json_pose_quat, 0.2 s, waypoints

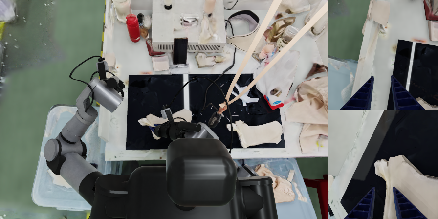R 322 112 36, 37 69 -62, 45 -71 -53, 32. L 469 289 216, 53 11 -84, 21 -98 0, 31. Camera 44 53 1224, 29 0 -96, -1 -100 0
{"right": {"position": [0.322, 0.112, 0.036], "rotation": [0.347, -0.887, -0.151, -0.266], "gripper": 0.032}, "left": {"position": [0.469, 0.289, 0.216], "rotation": [0.030, -0.955, -0.101, -0.279], "gripper": 0.031}}

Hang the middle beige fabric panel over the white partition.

{"right": {"position": [0.318, 0.110, 0.043], "rotation": [0.347, -0.887, -0.150, -0.266]}, "left": {"rotation": [0.029, -0.955, -0.101, -0.279], "gripper": 0.032}}
